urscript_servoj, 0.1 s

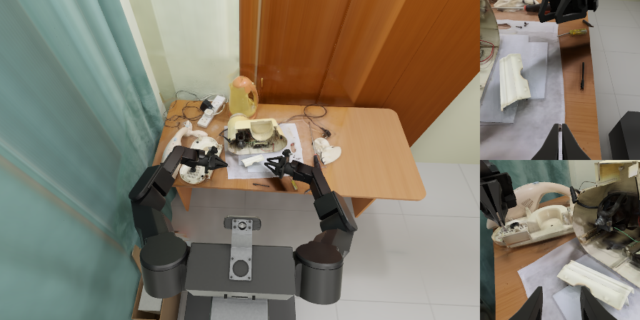R joints -40 26 39 -51 -47 56 5, 552 -105 113, 38 91 -15, 89 -41 -20, 29. L joints 55 -27 -58 47 33 -70 3, 524 97 117, 5 -91 -40, -100 -7 4, 3. Camera -139 -5 1194, 54 3 -84, 4 -100 0
servoj([-0.7029, 0.4538, 0.6850, -0.8974, -0.8141, 0.9731, 0.0904]) # right
rq_move(182) # right
servoj([0.9649, -0.4700, -1.0041, 0.8126, 0.5816, -1.2303, 0.0510]) # left
rq_move(249) # left

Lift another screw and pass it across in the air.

servoj([-0.6261, 0.4921, 0.6403, -1.0472, -0.9302, 0.7783, 0.2457]) # right
rq_move(178) # right
servoj([0.9981, -0.5162, -1.0317, 0.8607, 0.7151, -1.2093, -0.1912]) # left
rq_move(255) # left
